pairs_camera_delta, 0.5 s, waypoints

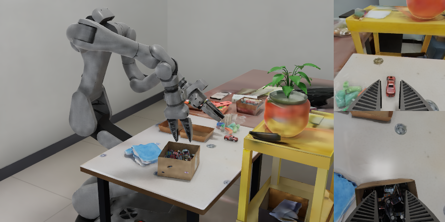R 72 118 1712, 21 86 46, 91 0 -42, 54. L 263 33 1975, 73 66 -16, -46 30 -83, 37. Camera 818, 0 -94 -34

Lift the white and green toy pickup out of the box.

R: position x=-1 y=+6 z=+0 rotation rx=-0.2 ry=-0.2 rz=+0.1 grip=+1 | L: position x=+0 y=+0 z=+0 grip=+1
